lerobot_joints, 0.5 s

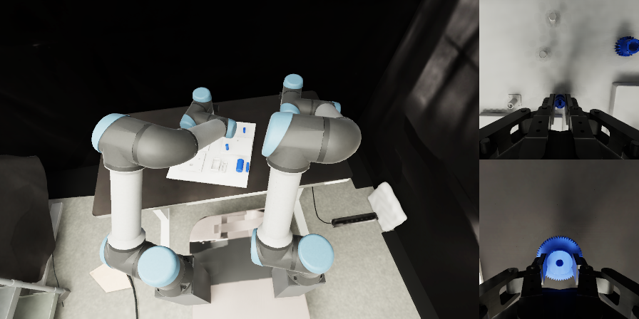R joints -194 -63 98 -125 -90 -2, 626 -270 82, 0 0 -100, -21 -98 0, 31. L joints -205 -56 95 -129 -90 -12, 642 105 31, 0 0 -100, -21 -98 0, 12. Camera -170 -14 1076, 53 -2 -85, -7 -100 -2
{"right_j1.pos": -194.1, "right_j2.pos": -63.2, "right_j3.pos": 98.4, "right_j4.pos": -125.1, "right_j5.pos": -90.0, "right_j6.pos": -1.9, "right_grip.pos": 36, "left_j1.pos": -204.7, "left_j2.pos": -55.6, "left_j3.pos": 94.8, "left_j4.pos": -129.1, "left_j5.pos": -89.9, "left_j6.pos": -12.4, "left_grip.pos": 14}

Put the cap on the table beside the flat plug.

{"right_j1.pos": -195.7, "right_j2.pos": -59.6, "right_j3.pos": 101.8, "right_j4.pos": -132.5, "right_j5.pos": -90.0, "right_j6.pos": -3.5, "right_grip.pos": 0, "left_j1.pos": -204.7, "left_j2.pos": -55.6, "left_j3.pos": 94.8, "left_j4.pos": -129.0, "left_j5.pos": -89.9, "left_j6.pos": -12.4, "left_grip.pos": 0}
